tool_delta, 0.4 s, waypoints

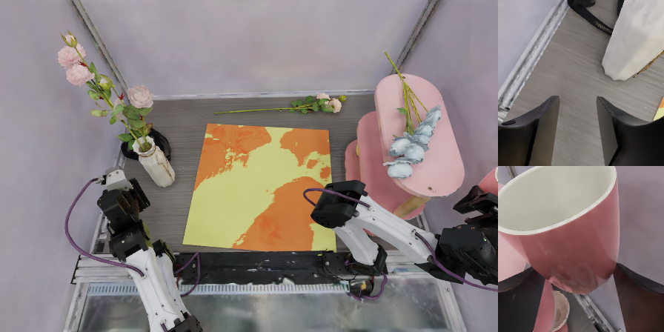R 531 579 233, 57 -8 82, 82 7 -56, 74. L -392 784 344, -39 43 81, 90 0 43, 40. Camera 955, -2 87 49, 100 3 0

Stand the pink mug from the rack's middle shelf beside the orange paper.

R620376556533499519460 L500500500500500500501
